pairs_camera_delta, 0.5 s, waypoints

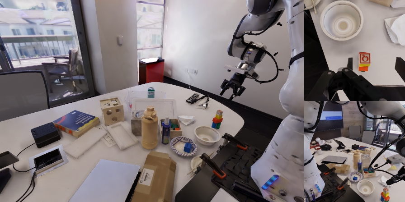R 466 -25 934, -47 85 24, -39 -44 81, 70. Camera 655, 2 -88 -47

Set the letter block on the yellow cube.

done
